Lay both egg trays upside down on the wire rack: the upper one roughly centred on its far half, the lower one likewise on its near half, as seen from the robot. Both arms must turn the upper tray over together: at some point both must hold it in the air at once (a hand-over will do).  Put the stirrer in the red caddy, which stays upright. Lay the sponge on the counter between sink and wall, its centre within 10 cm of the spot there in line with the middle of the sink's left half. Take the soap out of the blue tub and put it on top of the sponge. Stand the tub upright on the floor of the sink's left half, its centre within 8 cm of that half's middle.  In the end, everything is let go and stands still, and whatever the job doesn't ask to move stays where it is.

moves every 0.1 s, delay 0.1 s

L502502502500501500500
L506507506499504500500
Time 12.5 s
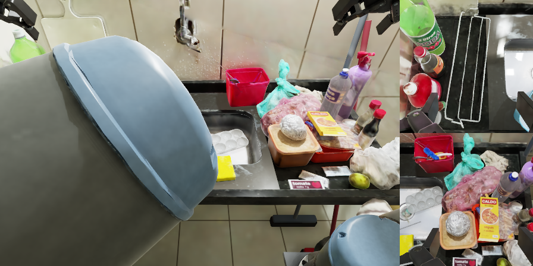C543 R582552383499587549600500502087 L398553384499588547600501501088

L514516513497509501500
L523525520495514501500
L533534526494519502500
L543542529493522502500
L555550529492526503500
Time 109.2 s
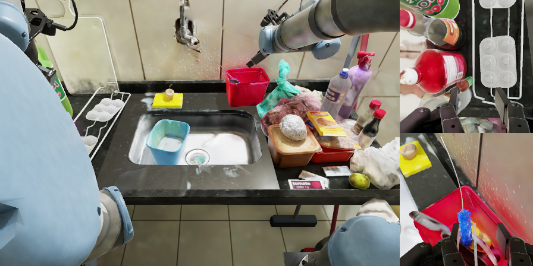C543 R546612470444577532550500586045 L391586381472594521594531488045

hold
hold
hold
hold
hold
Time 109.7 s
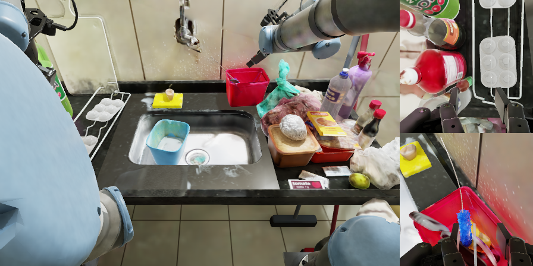C543 R546612470444576533550500586045 L391586381472594521594531488045

hold
hold
hold
hold
hold
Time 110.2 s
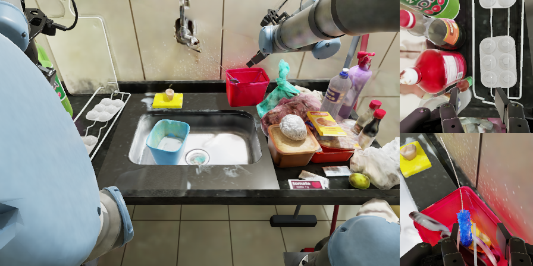C543 R546612470444577532550500586045 L391586381472594521594531488045

done
